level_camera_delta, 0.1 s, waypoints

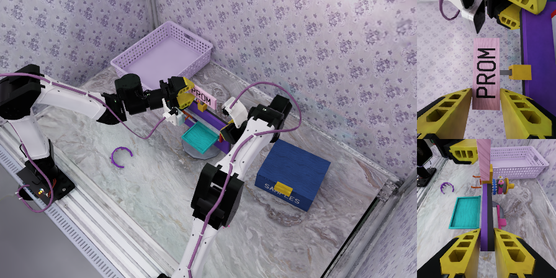R 53 881 642, -58 62 52, 67 1 74, 18. L -57 806 728, 95 0 30, 0 100 -1, 42. Camera 1057, 0 82 57, 100 1 0

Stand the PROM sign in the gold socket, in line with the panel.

R500500500500500500499 L500500500500500500514
